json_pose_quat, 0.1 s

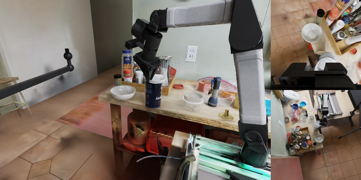R 407 52 159, 45 -11 -88, 8 -98 16, 15. Camera -39 482 363, 73 -57 -38, -62 -79 0
{"arm": {"position": [0.407, 0.052, 0.159], "rotation": [0.070, 0.969, 0.059, 0.230], "gripper": 0.015}}

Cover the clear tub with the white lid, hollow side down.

{"arm": {"position": [0.405, 0.053, 0.166], "rotation": [0.065, 0.968, 0.056, 0.235], "gripper": 0.016}}
